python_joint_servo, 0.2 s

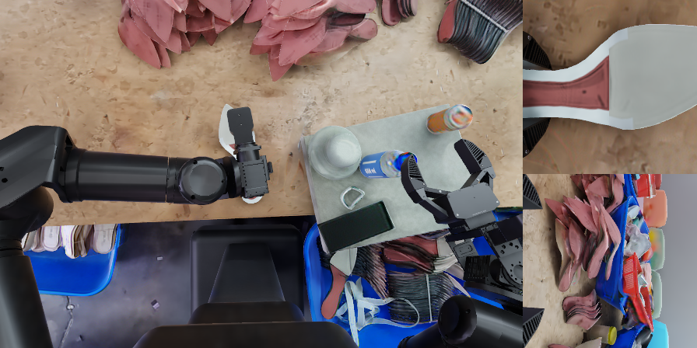R joints 24 -8 -48 -159 -27 63 39, 364 -335 249, 92 27 -29, 27 -96 -4, 94. L joints -80 24 -107 -113 161 -12 75, 319 -10 10, 0 0 -100, 16 -99 0, 49. Camera 300 -7 767, 2 -5 -100, -1 -100 5
right.servo_j([0.418, -0.139, -0.833, -2.784, -0.472, 1.104, 0.679])
right.gripper.move(0.094)
left.servo_j([-1.394, 0.425, -1.876, -1.974, 2.812, -0.216, 1.313])
left.gripper.move(0.049)

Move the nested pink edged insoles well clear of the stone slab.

left.servo_j([-1.429, 0.441, -1.854, -2.004, 2.837, -0.182, 1.339])
left.gripper.move(0.039)
